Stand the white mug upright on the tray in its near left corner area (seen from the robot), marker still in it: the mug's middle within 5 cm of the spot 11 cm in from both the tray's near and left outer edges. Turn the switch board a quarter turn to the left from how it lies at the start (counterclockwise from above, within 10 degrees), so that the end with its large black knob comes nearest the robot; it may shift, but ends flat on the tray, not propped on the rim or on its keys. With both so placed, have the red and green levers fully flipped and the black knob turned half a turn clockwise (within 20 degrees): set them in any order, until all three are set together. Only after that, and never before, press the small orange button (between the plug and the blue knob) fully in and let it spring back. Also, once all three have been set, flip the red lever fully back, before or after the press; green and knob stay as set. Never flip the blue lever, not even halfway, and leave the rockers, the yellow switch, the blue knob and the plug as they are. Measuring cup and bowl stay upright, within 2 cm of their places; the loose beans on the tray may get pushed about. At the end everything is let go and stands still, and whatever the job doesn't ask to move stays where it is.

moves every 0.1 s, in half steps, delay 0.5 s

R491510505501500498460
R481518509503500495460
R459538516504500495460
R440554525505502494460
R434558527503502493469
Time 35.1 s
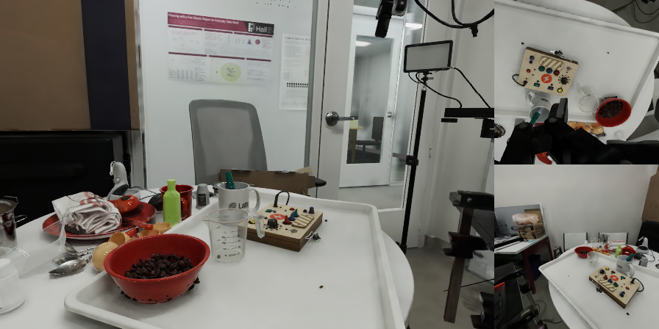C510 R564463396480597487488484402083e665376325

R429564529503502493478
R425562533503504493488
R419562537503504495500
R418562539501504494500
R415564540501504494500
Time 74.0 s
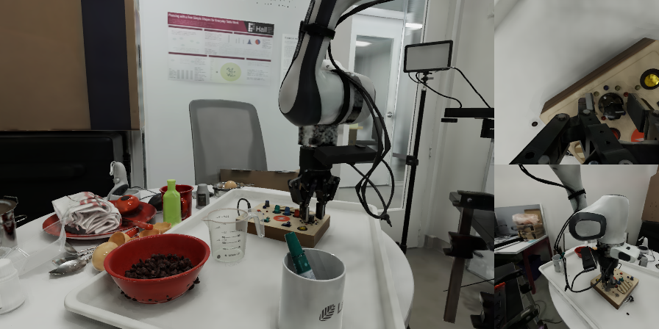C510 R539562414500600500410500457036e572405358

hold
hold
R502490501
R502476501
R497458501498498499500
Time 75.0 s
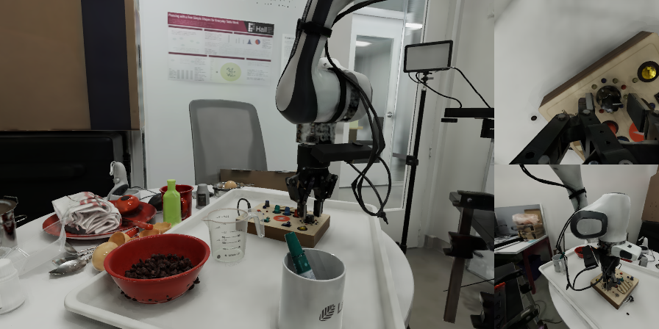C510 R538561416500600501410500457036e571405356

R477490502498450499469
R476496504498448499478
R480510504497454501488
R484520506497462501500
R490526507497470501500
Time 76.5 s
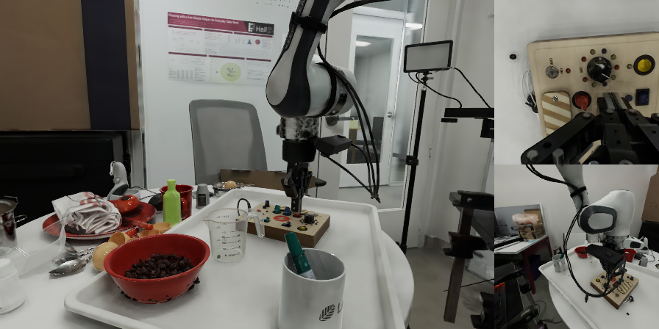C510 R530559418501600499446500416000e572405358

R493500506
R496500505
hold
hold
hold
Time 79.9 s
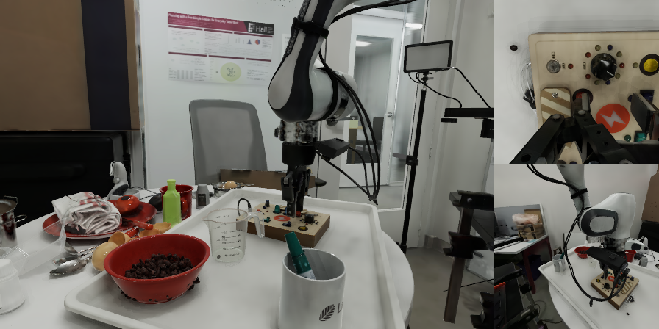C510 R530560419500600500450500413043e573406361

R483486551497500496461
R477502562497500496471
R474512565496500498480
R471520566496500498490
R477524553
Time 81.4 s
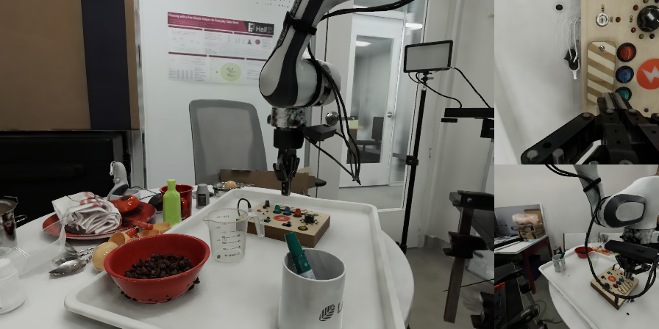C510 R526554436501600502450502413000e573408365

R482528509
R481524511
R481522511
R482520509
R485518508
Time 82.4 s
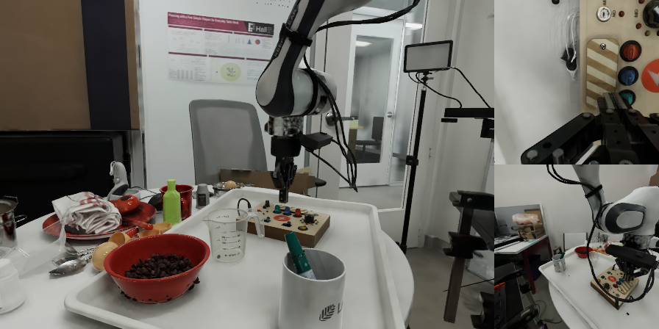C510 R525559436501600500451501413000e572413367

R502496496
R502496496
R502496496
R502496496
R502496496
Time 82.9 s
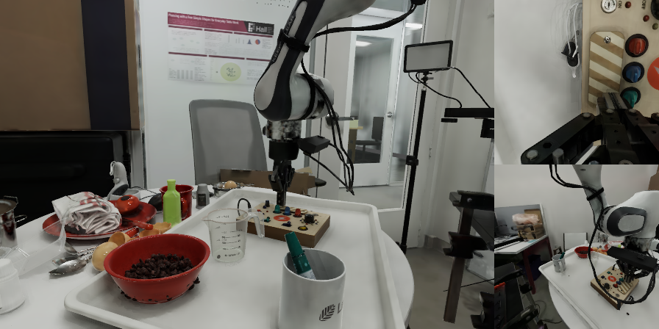C510 R523561437500600501452501412000e571415368

R502496496
R502496496
R502496496
R502496496
R502496496
R502496496
R502498496
R504498497
R504498497
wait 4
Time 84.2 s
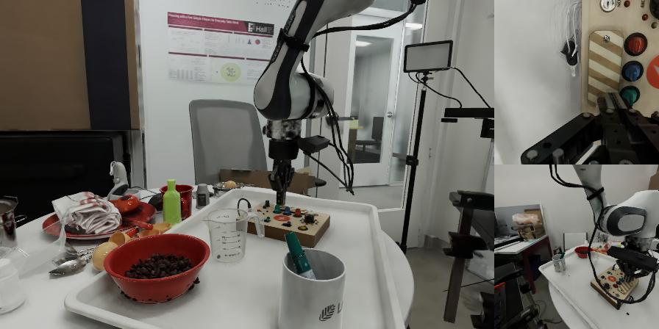C510 R523560437500600500451500413000e571415368

hold
R499502502500500500539
R500502500500500500539
R500502500500500500535
R498502499500500500526
R498502499500500500517
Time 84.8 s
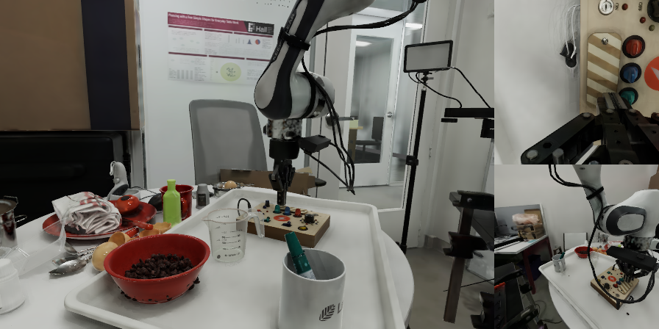C510 R524560437500600500451500413000e571414368

R499502497500500500507
R498486499
R500470500
R488454497
R479442492
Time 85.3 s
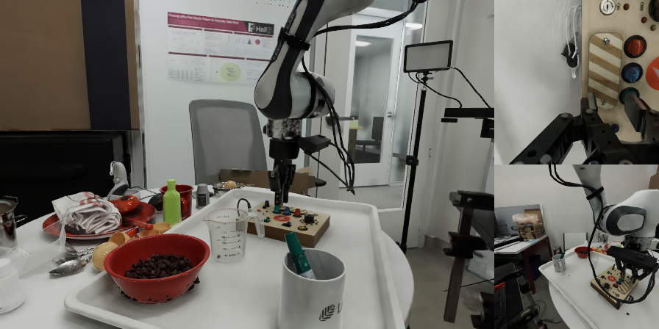C510 R524560437500600500451500413036e571414368

R458452482499500497462
R446468475497502496462
R444484474498502495466
R458496485499504493476
R469512495499504493485
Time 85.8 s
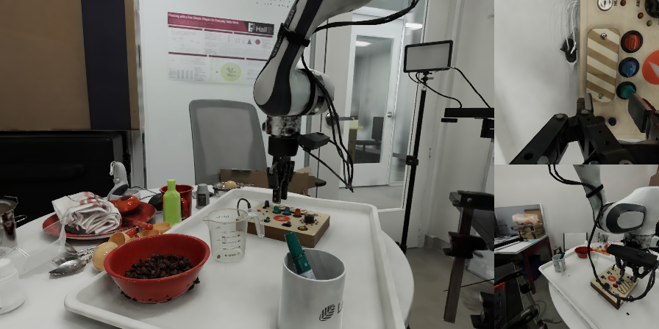C510 R522558437499600501452500412039e572413367

R478522505500504491495
R481530509500504491500
R481532509500504491500
R482528509499504493500
R487528509501504494500
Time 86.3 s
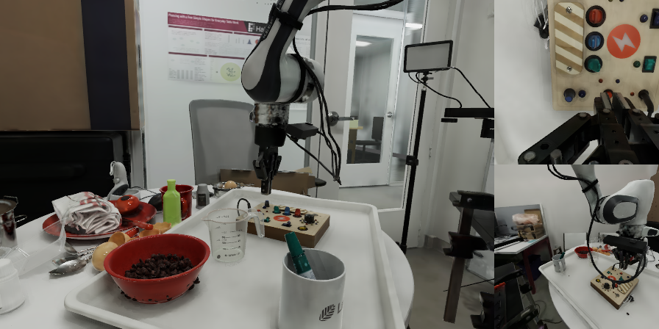C510 R512551431497600500453499412003e571410363

R490528511501504494500
R493530510501504494500
R493532510501504494500
R493530510
R493524510
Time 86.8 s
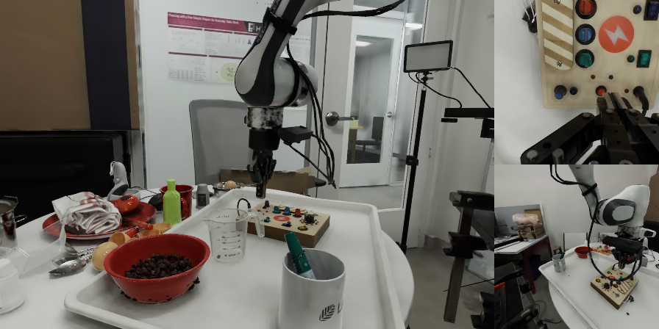C510 R509554430498600500453499412000e569413362

R490518511
R490514511
R490512511
R493512510
R494512508
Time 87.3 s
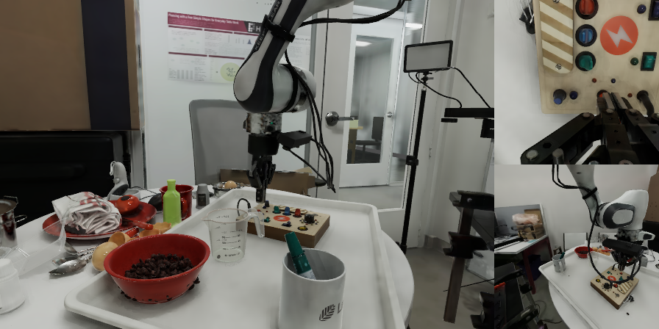C510 R509557430499600500453500412000e568415363

R497510505
R500506504
hold
R504498502
R502496501
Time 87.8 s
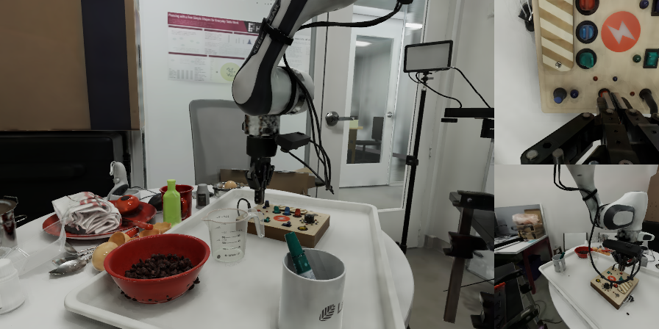C510 R508558431500600501452501412000e567417363

R501496498
R502496496
R500496496
R500498496
R500496496
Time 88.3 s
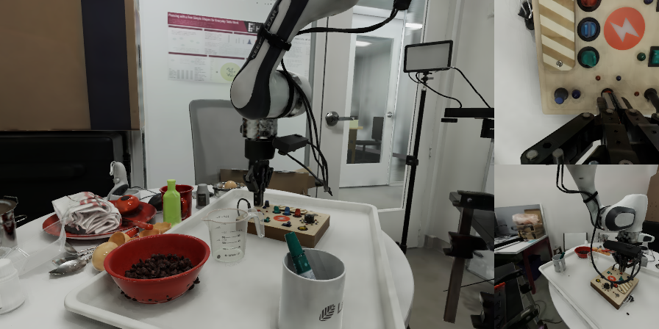C510 R508560432501600501451501413000e566419364

R502496496
R502496496
R503496499
R503496499
R503496499
R503496499
R504498497
R504498497
R504500497
R504500497
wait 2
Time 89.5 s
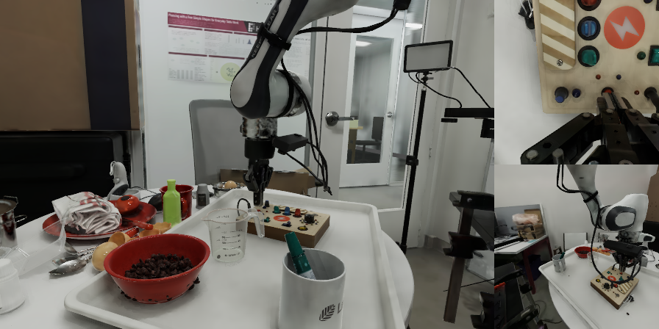C510 R508559432501600501451501413000e567419364

hold
hold
hold
R499504502
R499508502
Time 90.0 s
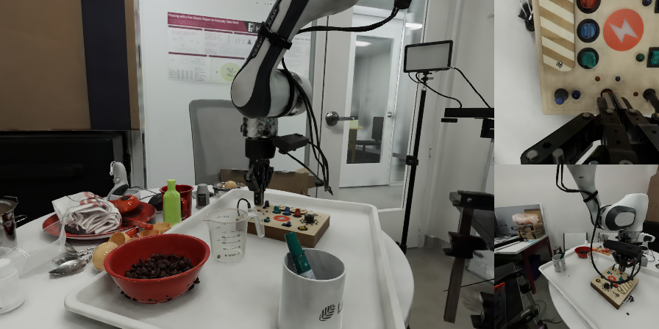C510 R508559432501600500451501413000e567418364

R497512501
R497514501
R496518503
R498522504
R497524505
R497528507
R496530509
R495530511
R492532512
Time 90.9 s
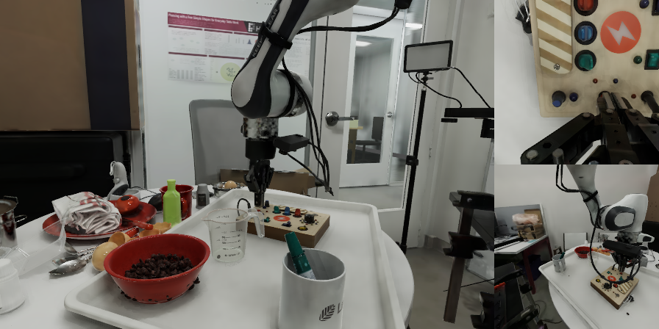C510 R509560431501600500451500413000e567418364

R491532514
R489532515
R488534516
R488536516
R488540516
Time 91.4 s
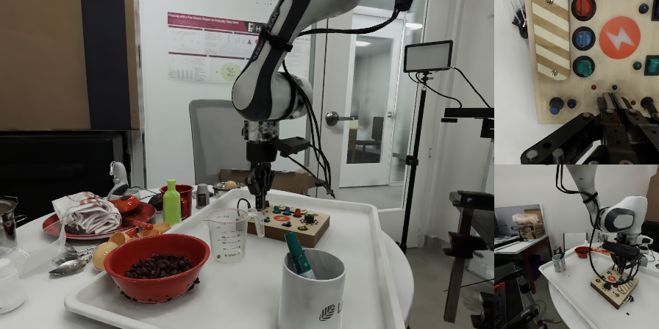C510 R509561430502600499451499413000e567419364

R486538516
R488536516
R488536516
R488536516
R488536516
R488536516
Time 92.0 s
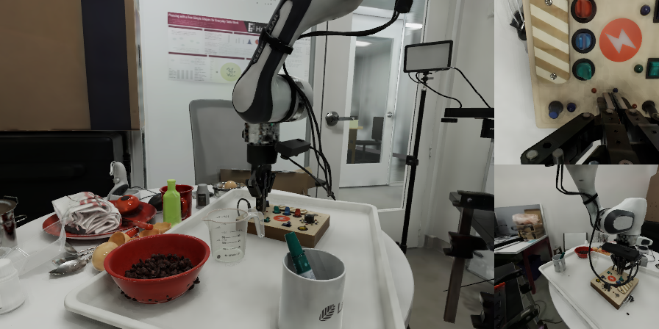C510 R510562430501600498451499413000e567419365

R488536516
R488536516
R486524516
R486510516
R486484516
R489458515
R491436514
R500420509
R534434503
R561452498
R589476493
R603490493
R583498497
R582498499504498502500
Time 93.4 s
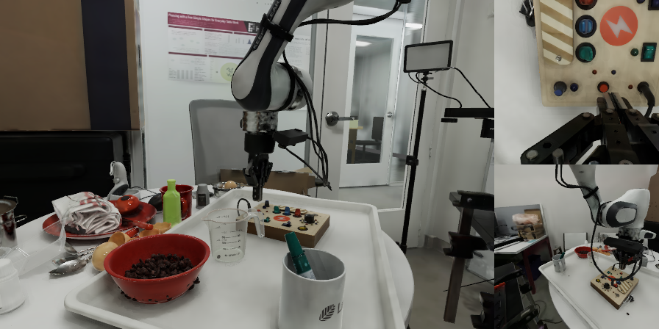C510 R507556432499600500452500412000e568416364

R581496501
R567494503
R562504500
R551510500
R538514500
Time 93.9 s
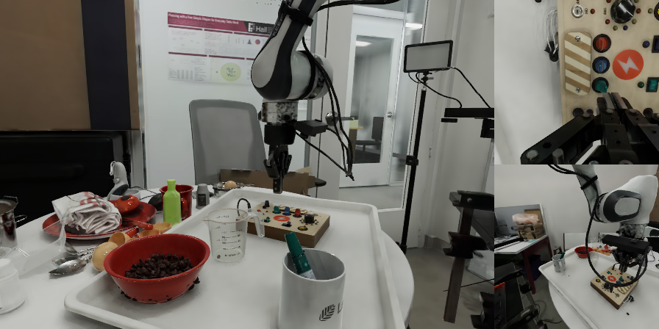C510 R522551431502600499452500413000e574407363

R522524501
R505528503
R497530505
R494530508
R494528513
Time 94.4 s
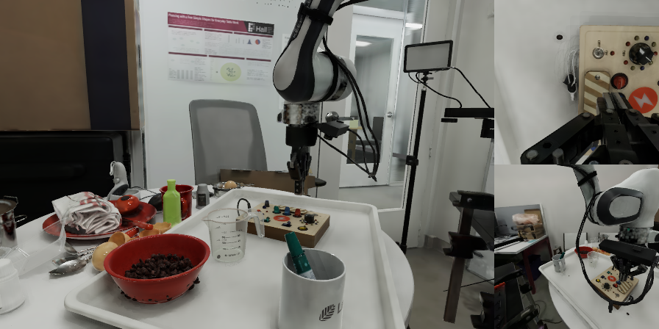C510 R535551430502600499453500412000e578402364

R493530514
R493532514
R492534516
R492536516
R493532519
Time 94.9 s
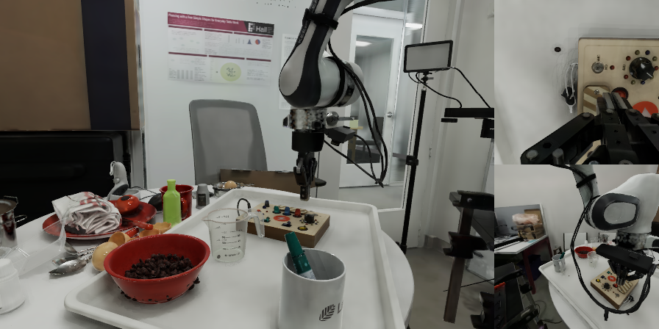C510 R537554428501600498453499412000e578403366

R491526520
R490520522
R489518524
R489516524
R489516524
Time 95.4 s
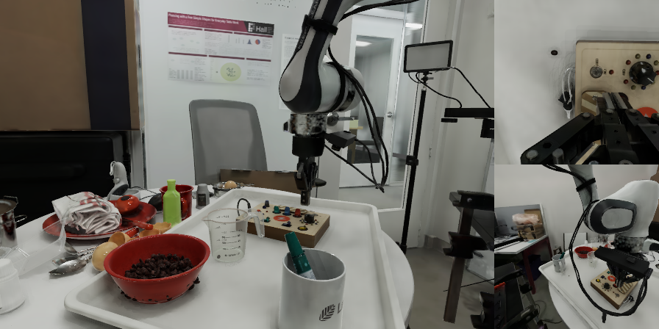C510 R537557427501600498453499412000e578404366

R491516520
R493514514
R496510509
R498504504
hold
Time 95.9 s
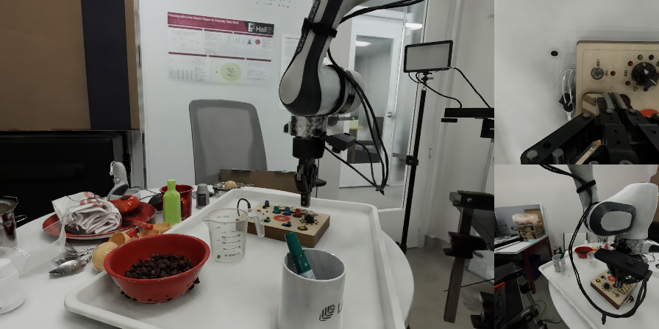C510 R537558428501600499453500412000e577405367

R501494498
R501494498
R502494496
R504494497
R504494497
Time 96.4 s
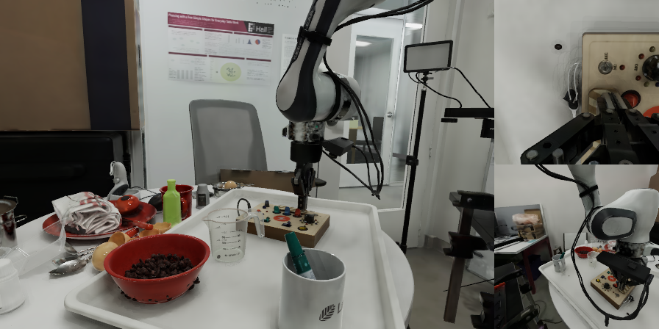C510 R536561430500600500452500412000e576408368

R504494497
R504494497
R504494497
R504494497
R504494497
R504496495
R504498495
R503500495
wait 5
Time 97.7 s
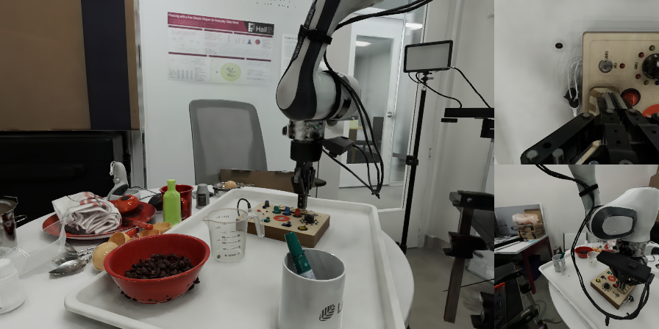C510 R536560430500600501452500412000e576407368

hold
R500500500498500499540
R500500500498500499540
R500500500498500499539
R500500500498500499530
R499500497498500499521
R497500496498498499511
R496500498
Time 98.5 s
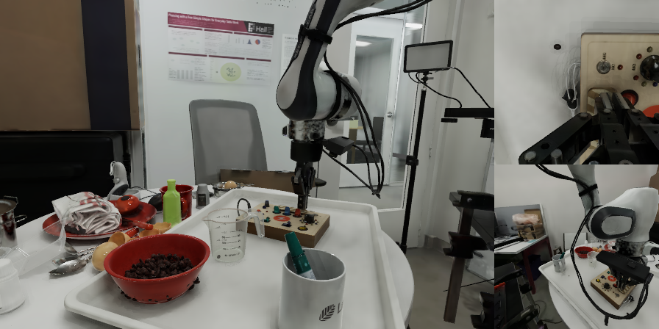C510 R536560430500600500452500412009e576407367

hold
hold
hold
hold
R497488501
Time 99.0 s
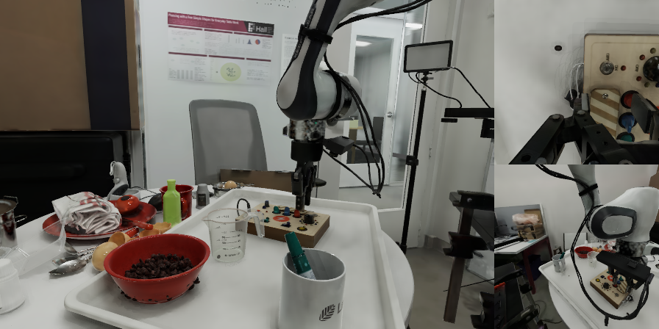C510 R536560430500600500452500412043e576407367

R499474502
R496442500
R495412502
R478386499
R465372495
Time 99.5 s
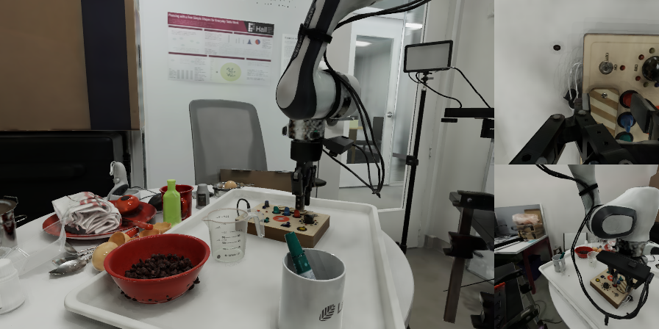C510 R536560429500600500453500412043e576407367

R452372489502506501540
R446378488503508499540
R455408492501508498537
R468434498501506498528
R485468504501506498519
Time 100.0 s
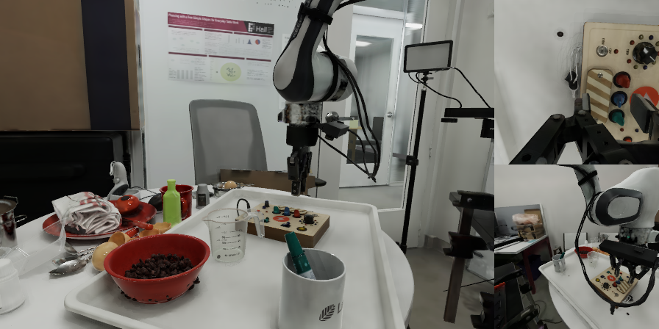C510 R533549431500600500455500411043e578401364

R498492508504506497510
R505504509504506497500
R505506509504506497500
R504506506503506499500
R504506506503506499500
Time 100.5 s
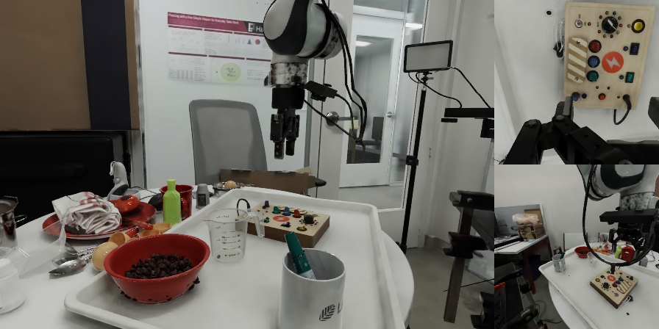C510 R523528428499600499455499411078e583392356

R502506505
R502506505
R500506504
R500506504
R498504504
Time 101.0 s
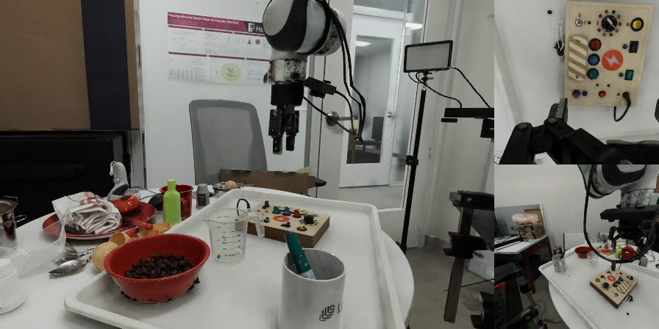C510 R523527429500600499454499411084e584392356

R496502503
R496500503
hold
hold
hold
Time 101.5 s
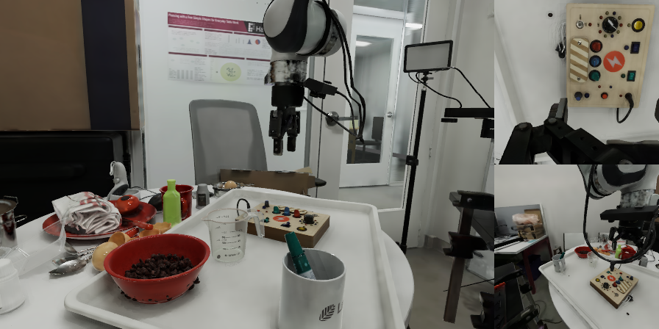C510 R523528429501600500452500412084e584392356

hold
hold
hold
hold
hold
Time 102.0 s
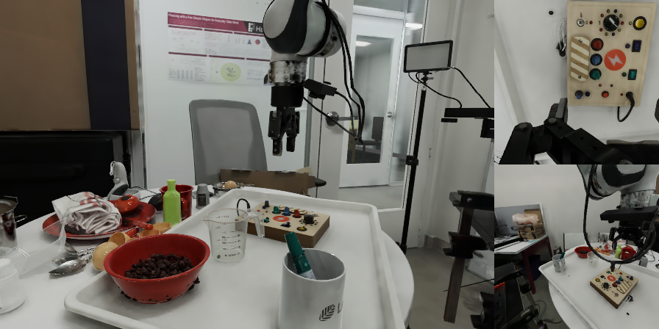C510 R523528429500600500453500412084e583392356

hold
hold
hold
hold
hold
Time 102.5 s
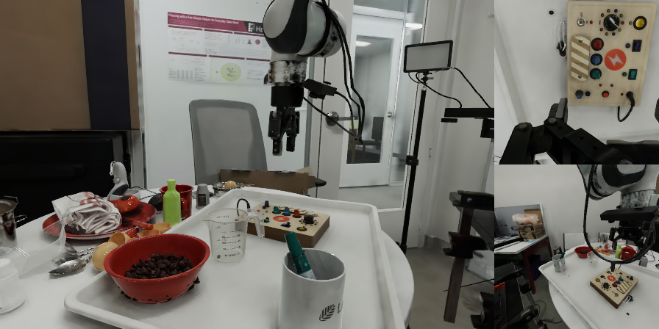C510 R523528429500600500452500412084e583392356

hold
hold
hold
hold
hold
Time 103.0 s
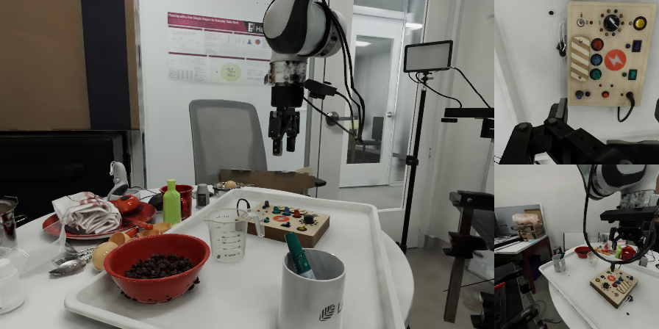C510 R523528429500600500452500412084e583392356

done
